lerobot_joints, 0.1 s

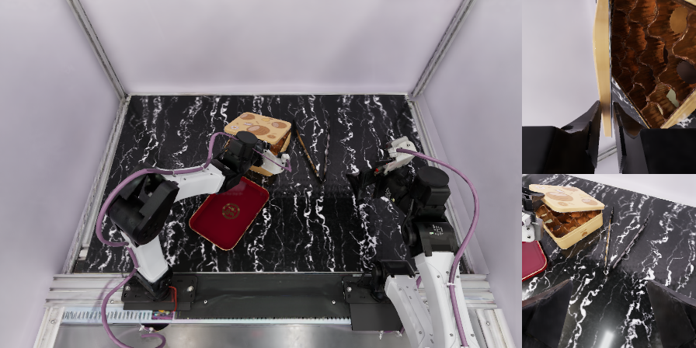R joints -1 32 36 -20 -25 -6, 247 -238 249, 88 41 -24, 42 -91 0, 86. L joints -38 101 56 18 -13 78, 429 60 137, 82 -37 -45, -45 9 -89, 13. Camera -186 22 938, 52 0 -86, 1 -100 0
{"right_j1.pos": -0.8, "right_j2.pos": 31.9, "right_j3.pos": 36.5, "right_j4.pos": -20.0, "right_j5.pos": -24.6, "right_j6.pos": -6.0, "right_grip.pos": 99, "left_j1.pos": -38.3, "left_j2.pos": 101.4, "left_j3.pos": 55.9, "left_j4.pos": 17.6, "left_j5.pos": -12.6, "left_j6.pos": 77.6, "left_grip.pos": 15}

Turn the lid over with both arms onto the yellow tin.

{"right_j1.pos": -0.8, "right_j2.pos": 31.9, "right_j3.pos": 36.5, "right_j4.pos": -20.0, "right_j5.pos": -24.6, "right_j6.pos": -6.0, "right_grip.pos": 100, "left_j1.pos": -39.3, "left_j2.pos": 99.3, "left_j3.pos": 54.8, "left_j4.pos": 15.8, "left_j5.pos": -13.2, "left_j6.pos": 75.9, "left_grip.pos": 9}
